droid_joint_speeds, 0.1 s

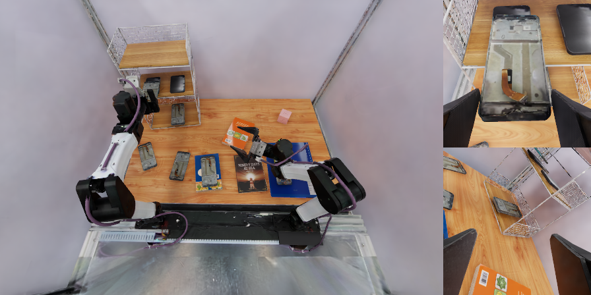R joints 25 90 29 75 -49 -32, 310 -40 231, 26 95 16, 67 -30 67, 84. L joints 8 81 65 4 3 1, 461 362 300, 98 8 -19, 9 -100 0, 76. Camera -114 11 864, 51 2 -86, 2 -100 -1

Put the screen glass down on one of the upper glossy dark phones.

[0.00, 0.00, 0.00, 0.00, 0.00, 0.00, 0.00, 0.00, 0.12, 0.11, 0.04, -0.01, 0.00, 0.27]
